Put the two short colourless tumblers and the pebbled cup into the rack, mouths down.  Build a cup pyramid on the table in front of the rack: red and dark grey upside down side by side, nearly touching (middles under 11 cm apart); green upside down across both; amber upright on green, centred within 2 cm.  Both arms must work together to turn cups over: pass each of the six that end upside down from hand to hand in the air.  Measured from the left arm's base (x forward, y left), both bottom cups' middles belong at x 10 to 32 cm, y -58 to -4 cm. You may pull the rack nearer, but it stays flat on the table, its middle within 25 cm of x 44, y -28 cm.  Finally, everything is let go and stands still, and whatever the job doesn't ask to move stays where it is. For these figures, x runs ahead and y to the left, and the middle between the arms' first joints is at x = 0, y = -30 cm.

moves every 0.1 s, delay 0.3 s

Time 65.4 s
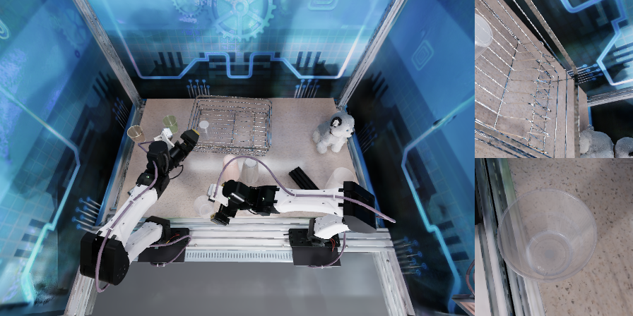C560 R478707317431570518525500597092 L456681377544525586550413500093

L499494500503500500500
hold
hold
hold
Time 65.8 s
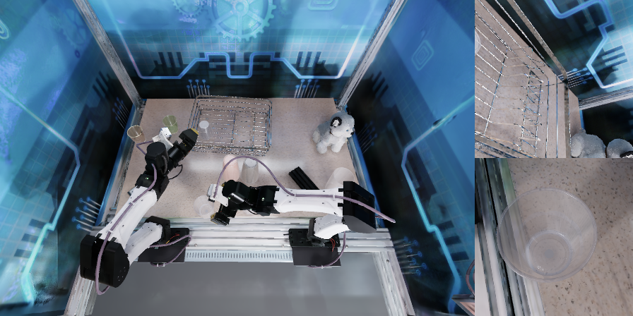C560 R478707317431570518525500597092 L456678377545520587549413495093

hold
R491501500500500503500
R481501502501500506500
R471512504501500505500
R466520504501499504500
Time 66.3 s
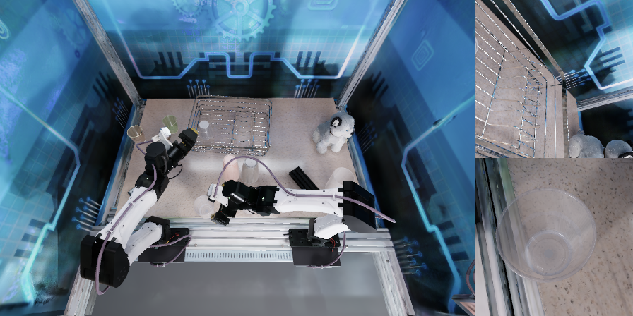C560 R478707317431570518525500597092 L456677377545519588548413494093

R464526504500499503500
R462523504500499503500
R465514504500499504500
R469508503501499505500
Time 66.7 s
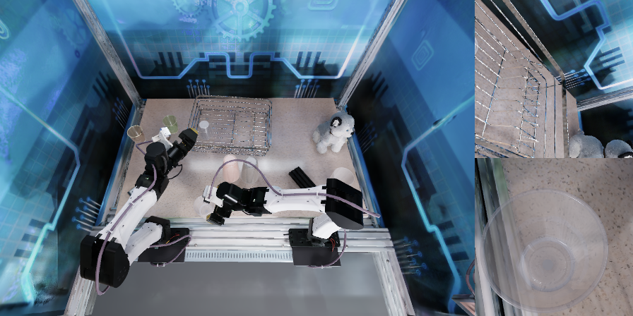C560 R473716319433572518525500597092 L456677377545519588548413494093

R478499501501499505500
R484494499501499505500
R488489499501499505500
R489489498501499504500
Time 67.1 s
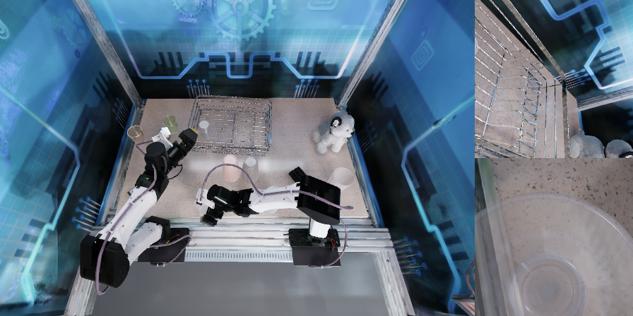C560 R466726320435574517525500597092 L456677377545519588549413494093

R490490498500499504500
R491491498500499503500
R493493498
R496497498
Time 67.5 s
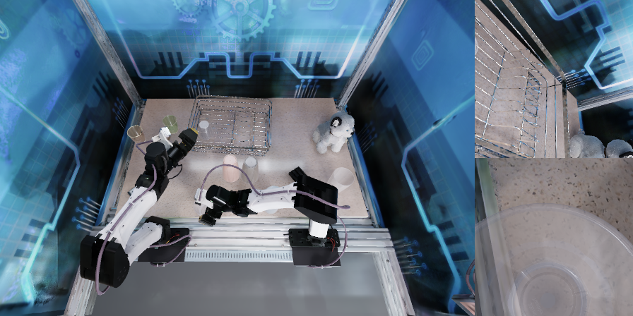C560 R464726321433573517525500597092 L456677377545519588549413494093

R498500499
hold
hold
hold
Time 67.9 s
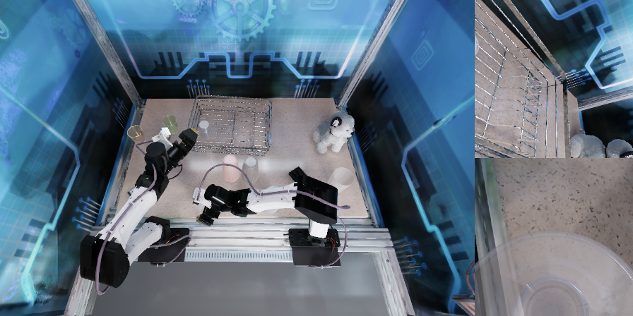C560 R462723320432571517525500597092 L456678377545519587549413494093

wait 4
R501500500500500500493
R500500500500500500493
R500500500500500500486
R500500500500500500486
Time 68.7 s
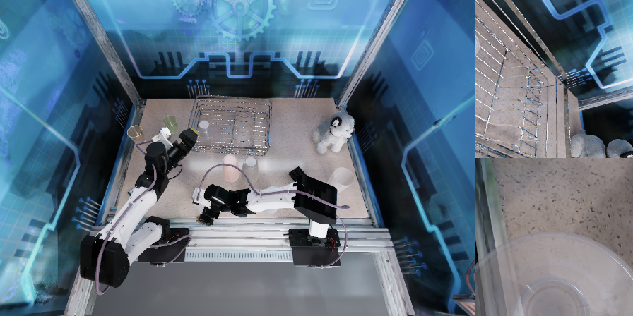C560 R462724320432571517525500597091 L456678376545519587549413494093

R500500500500500500486
R500500500500500500493
R500488501496504502493
R500476502492508504493
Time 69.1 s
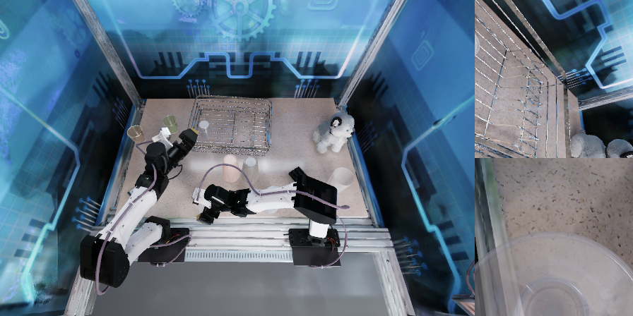C560 R462724321432571517525500597082 L456678376545519587549413494093

R499452515487514512490
R498429527485520521490
R503419535483523528490
R506418540482525532490
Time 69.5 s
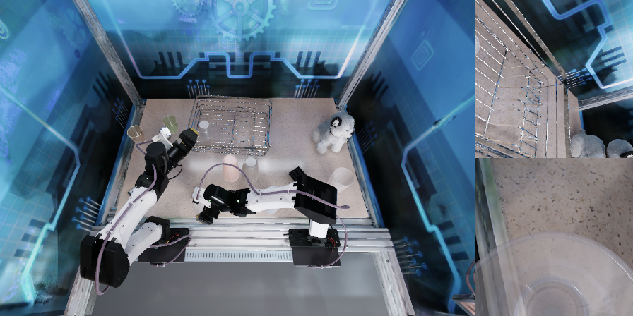C560 R462723321432571517528503596082 L456678376545519587549413494093

R510428538480524534490
R514439535479522534490
R521450532478520533490
R524453531479519533490
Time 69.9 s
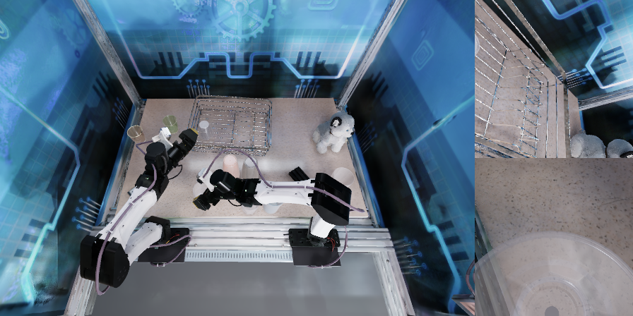C560 R463705332423559525547525585082 L456678376545519587549413494093

R526451530479518535490
R528448530480517536490
R530447531481517537490
R533447532482517537490
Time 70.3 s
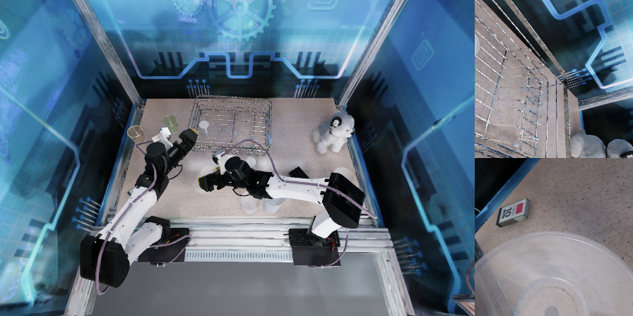C560 R469695344417544535555554564082 L456678376545519587549413494093

R536450534482516538490 L511489496501504488500
R539452535482516538490 L522477493502507476500
R542454537483515537490 L535470484501512466500
R543455536484515537490 L546463475502518460500
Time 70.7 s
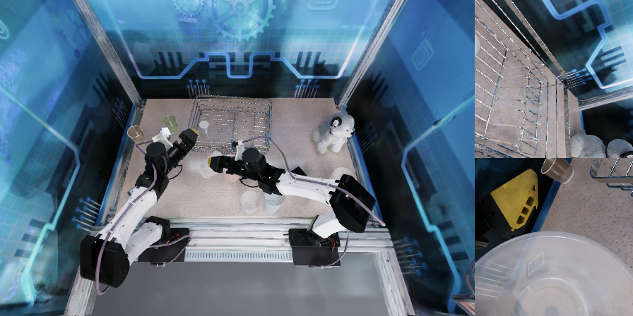C560 R478687356416528546547579539082 L456678376545519587549413494093

R546460538486515535490 L554471475498520464500
R549465539487515532490 L557480478495521468500
R543473533491512526490 L552493493493516479500
R536480526494510520490 L544506505491511487500
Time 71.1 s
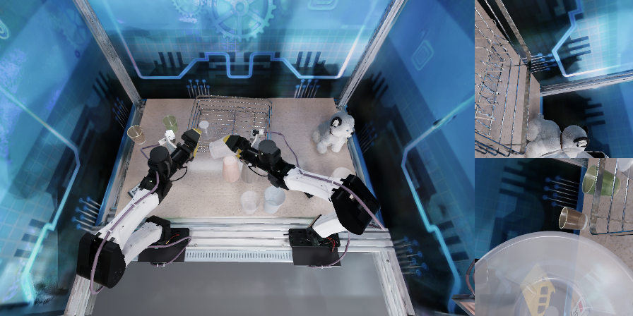C560 R491680372421514560527596513082 L465674372557508582524403493093

R520485511497504513490 L526504508494506493500
R509490502499500509490 L513491506499503494500
R503492497501499506490 L506478504504501493500
R502492496502498504490 L505476503505501494500
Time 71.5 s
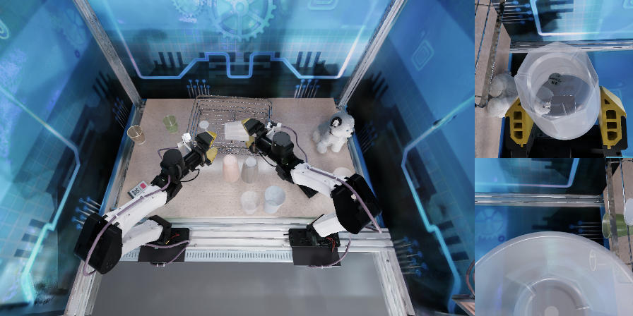C560 R504675384430505572506600499082 L481677369570506571507400502093

R503493497503499503490 L505478503504501494500
R503493497503499503490 L505480503504501495500
R503494497503499503490 L504484502503501496500
R503496497 L503492501
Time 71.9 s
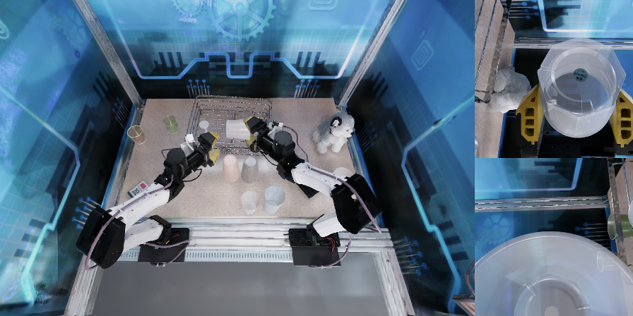C560 R505674385431504572503600497082 L482678370570506571505400503093

R502496498 L502498500
R501496498 L502501500
R501496499
R501498499
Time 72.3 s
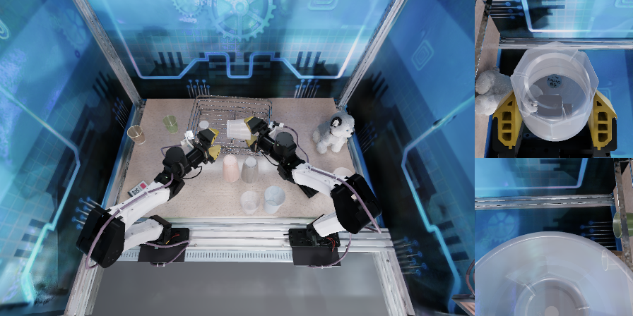C560 R505673385430502571500600498082 L483673371571500571501400500093

R501498499
R501498499
R501498499
R501498499
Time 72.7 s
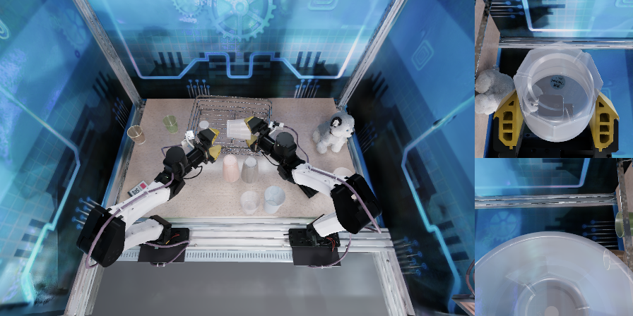C560 R505673384430501571500600499082 L483673371571501571501400500093

R501498499
hold
hold
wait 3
L505497504501500500500
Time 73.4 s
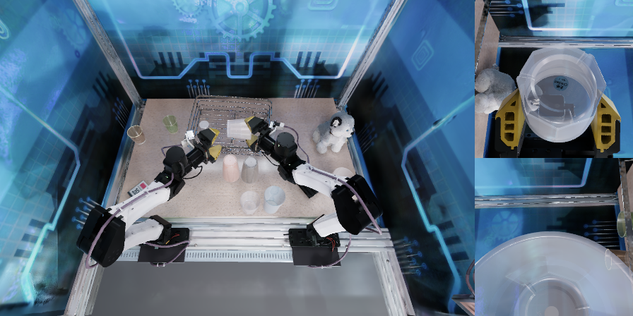C560 R505672384430500571500600500082 L484673370571501570501400500093

L509494508502500499500
L518493517502501500500
L522493524
L525494528
L525496527502500500500
L520497522
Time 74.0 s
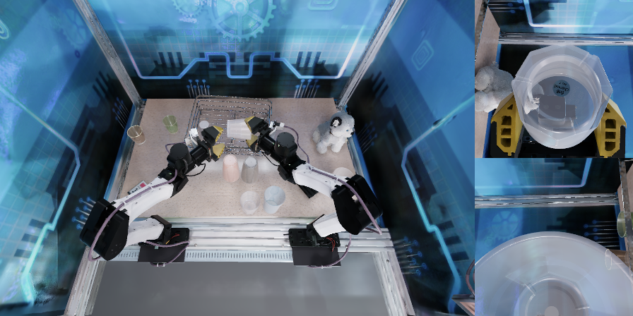C560 R505672384430500571500600500082 L488673374573502569501400501093

L515497519
L507496511503498500500
L502497507502497500500
L497497504502497500500
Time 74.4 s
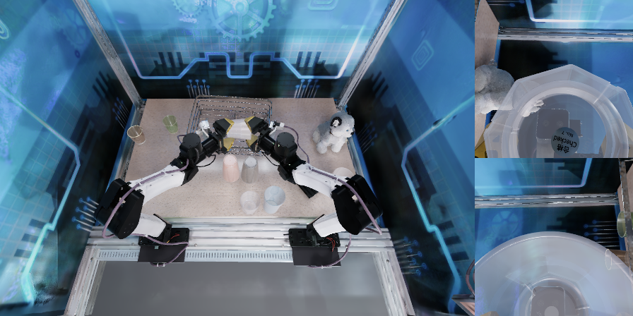C560 R505672384430500571500600500082 L497674381575503566502400502093

L497497504502497500500
L497498504502497500500
L497498504502497500500
L497498503502497500500
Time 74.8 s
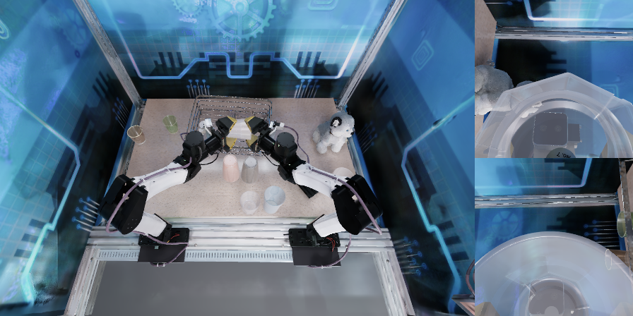C560 R505672384430500571500600500082 L499673383575503566502400502093

L498499503
L499500502
hold
hold
hold
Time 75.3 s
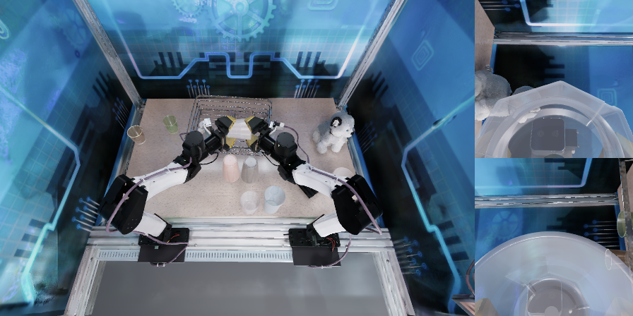C560 R505672384430500571500600500082 L498672383574501568501400501093

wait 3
L500501499500500500493
L500501499500500500493
L500501499500500500486
L499502500499500500486
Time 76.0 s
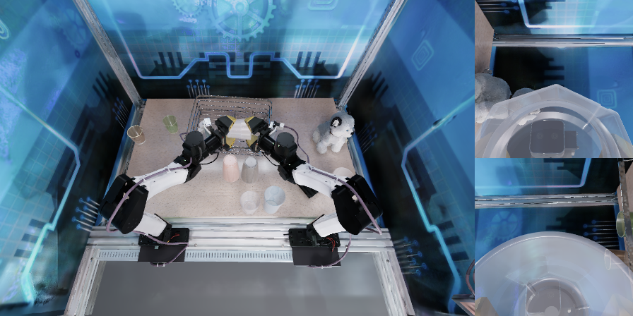C560 R505672384430500571500600499082 L498672384573501568502400500092

L499502500499500500486
L499502500499500500486
L499501500500500500486
L499501500500500500493
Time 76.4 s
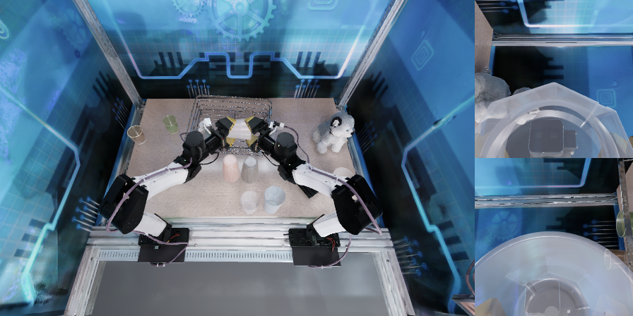C560 R505672384430500571500600499082 L499672384573501568502400500074

R499500500500500500514 L499501500500500500493
R499500500500500500511 L499501500500500500493
R508504504498498499509
R516508509496495498500
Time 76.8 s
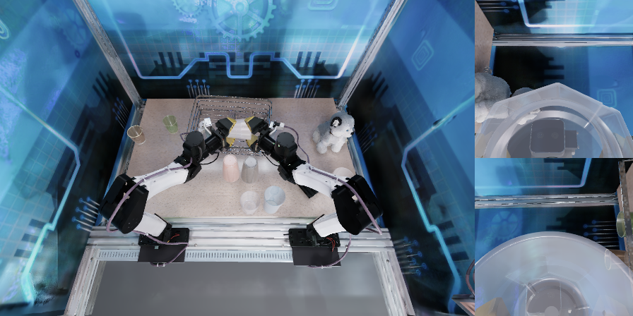C560 R505672384430500571500600499083 L499672384573501568502400500072

R538507503496499498500 L494518511498499512490
R553506491495503498500 L488534522497499523490
R551505466495504498500 L487533546499497533490
R543506451495504498500 L488520565503496538490
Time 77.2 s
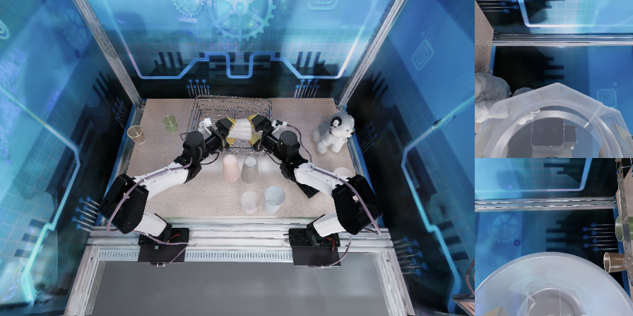C560 R510673387430501572500600499092 L499673384573501568502400500072

R532505445497502499500 L493506570507499540490
R527505447498502499500 L493503567508501542490
R522501460500502500500 L490512559506503544490
R518498471501502500500 L486521553503504546490
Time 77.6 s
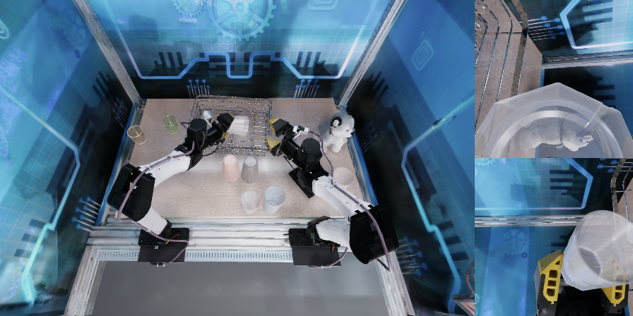C560 R528669377436498577499600501092 L495681399566522572531405501072

R510506488 L481529547501506547490
R503515498494500498500 L479530542500508547490
R499520503493499498500 L475532535499510547490
R498519503493499498500 L473532529497512547490
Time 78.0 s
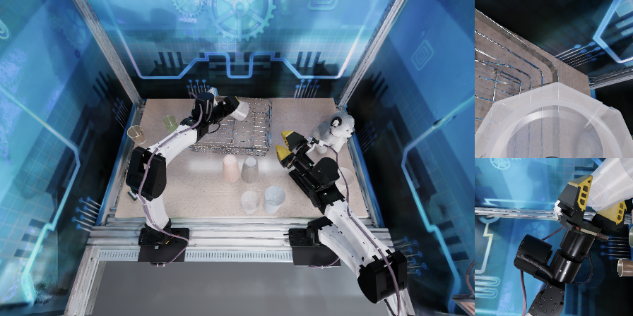C560 R536661362438488578496599511092 L494681421556539573564424491072

R498518503493499498500 L471530525498513546490
R497516503494499498500 L469528523499515545490
R497513502495499498500 L471525527502513538490
R498510502496499499500 L473522532506511532490
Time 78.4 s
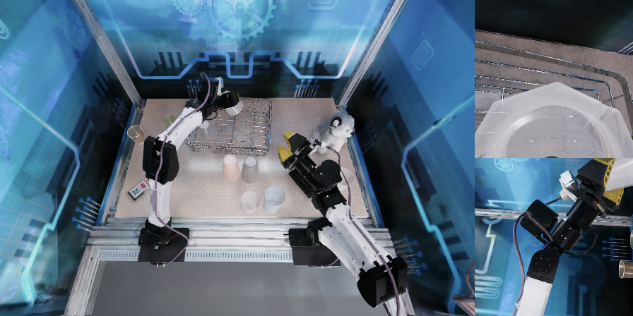C560 R537662361439489578496599511092 L489688436542557571588457481072

R498506501 L477533517500508523490
R499503500 L480544500494505517490
L486534492493502511490
L492522493494501507490
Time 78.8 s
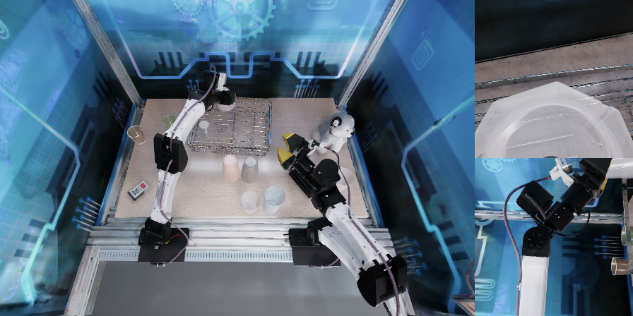C560 R536665361438493578497600507092 L483694447530564570594490468072

L495505497498500504490
L496498499
L497498499
L497498499
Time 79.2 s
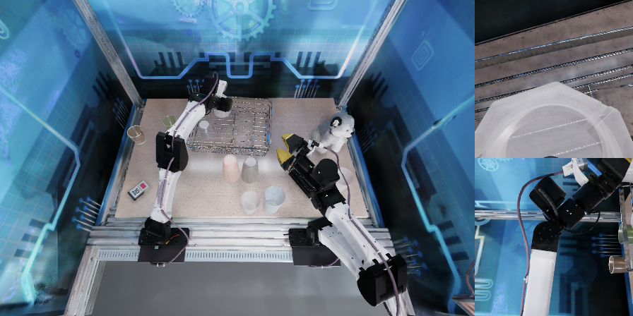C560 R536666361438494578498600506092 L480704446525571566594499465072

L497498499
R500498500 L498498499
hold
hold
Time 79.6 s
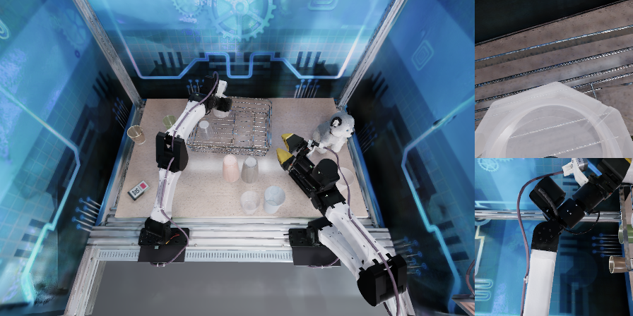C560 R536666361438494578497600506092 L479704446524571566594500465072

hold
hold
hold
L502496511506500497490
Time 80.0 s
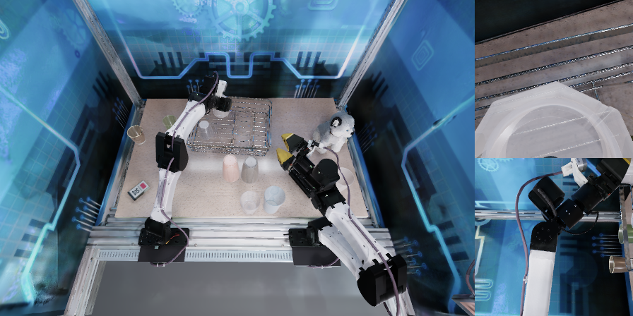C560 R536666361438494578497600506092 L479704445524572565594500465072

L505493521512501495490
L503509519510500496490
L499529514506500497490
L497543504500500500490
L497541499498501500490
L499525501
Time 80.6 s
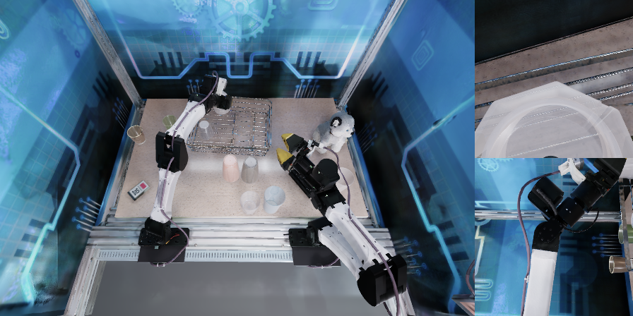C560 R536666361438494578497600506092 L479703449525567570594500466072

L500516502501501499490
L500513499499501499490
L499514496497501500490
L499515496497501500490
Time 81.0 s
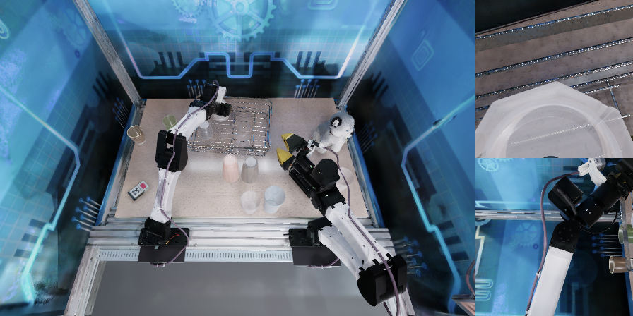C560 R536666361438494578497600506092 L478714448524570567594501466072

L499515496497500500490
L499515496497500500490
L498514496497500500490
L499514496497501500490
L499514496497501500490
L499513496
L499509498
L500504500
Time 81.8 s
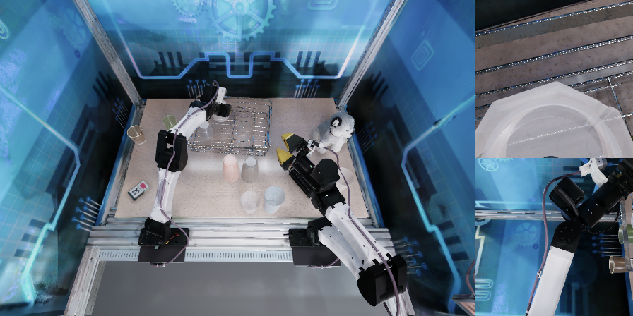C560 R536666361438494578497600506092 L478715448524570567594501466072

L502498502
L502498502
L502498501
L502498501
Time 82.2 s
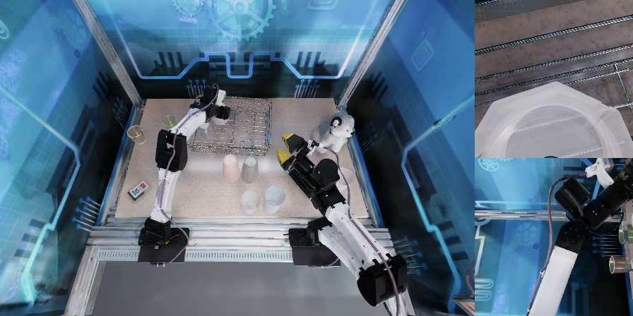C560 R536665361438494578497600506092 L477719446523572565594501466072

L502499501
hold
hold
hold
L500500500500500500516
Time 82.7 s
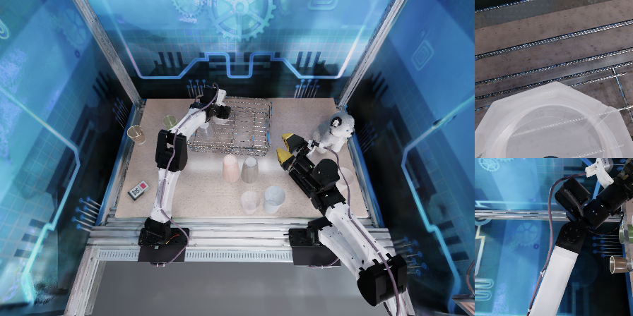C560 R536665361438494578497600506092 L477718447524572566594500466072

L500499500500500500516
L500499500500500500512
hold
L497492490496499501500
L494483481494499502500
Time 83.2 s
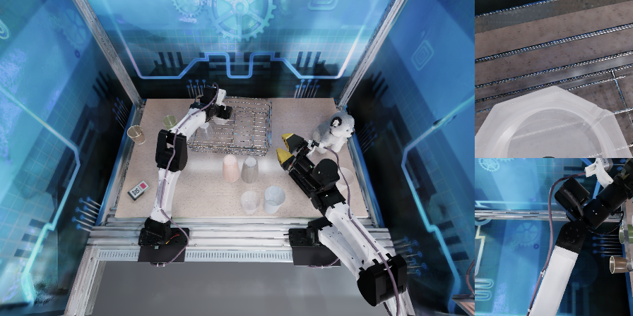C560 R536665361438494578497600506092 L477718447524571566594500466086

L495458468496499501507
L498430458501500500507
L502414443504503498500
L508409433507506497500
L514430419505511498500
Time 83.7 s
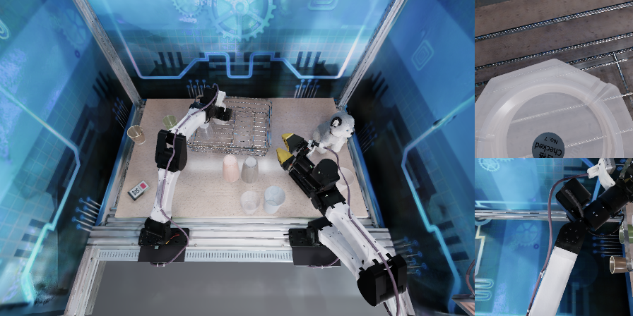C560 R536665361438494578497600506092 L476718443523575562594500466091

L517455411501515500500
L517475409499519501500
L517481411499521500500
L519482411501522500500
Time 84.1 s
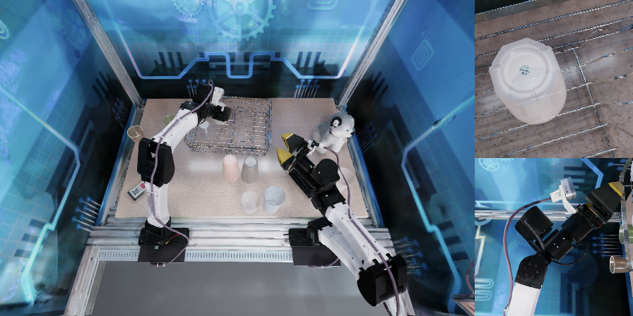C560 R536665361438494578497600506092 L477696424528571564592500460093

L521481412502523499500
L524486412502524499500
L523493414501524499500
L518502413500523499500
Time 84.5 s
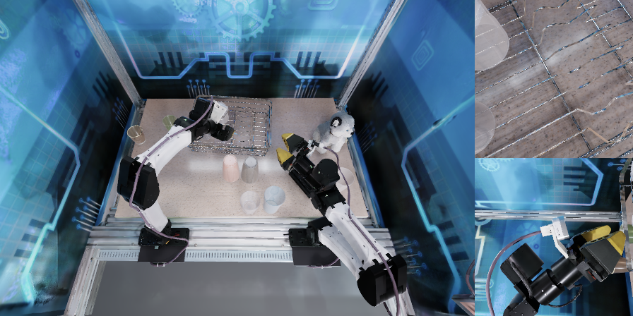C560 R536665361438494578497600506092 L483693397539573556582500442093

L513508411499523500500
L506509412499520500500
L501508414500518500500
L499504420502514497500
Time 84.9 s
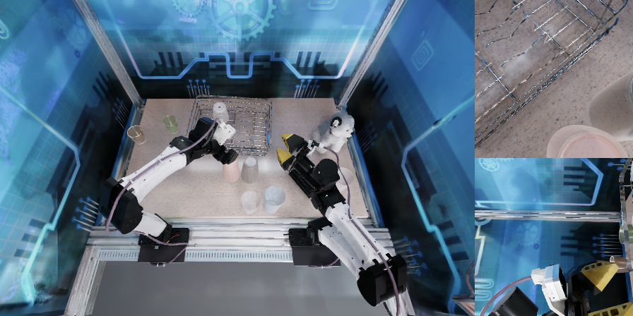C560 R536665361438494578497600506092 L490693370552573544565500424093

L498501426503509495500
L507504428504509493500
L518507431504510491500
L516524455500506497500
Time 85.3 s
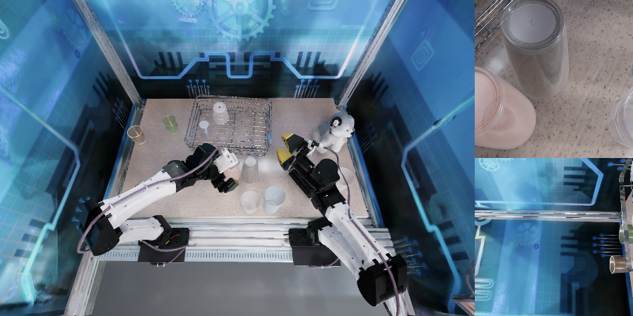C560 R536665361438494578497600506092 L494696342562572532546500411093

L510537480497500504500
L503526502498494504500
L500514505500494502500
L499499503501495498500
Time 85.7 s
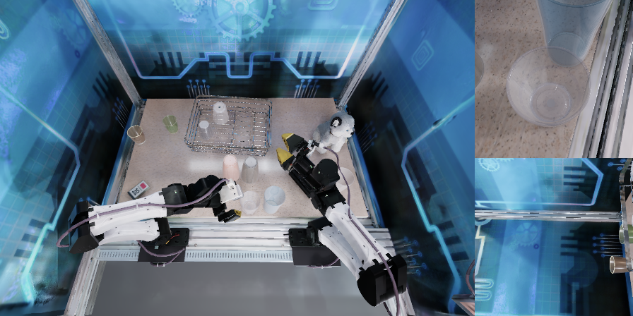C560 R536665361438494578497600506092 L499703319569570520528500404093

L499495502501496497500
L497497501501496498500
L496498500501497499500
L496498500
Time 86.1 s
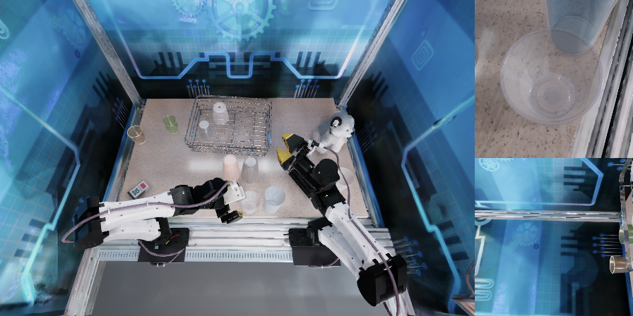C560 R536665361438494578497600506092 L500708320566573521531499405093

L497497500
L498498500
hold
L499502500
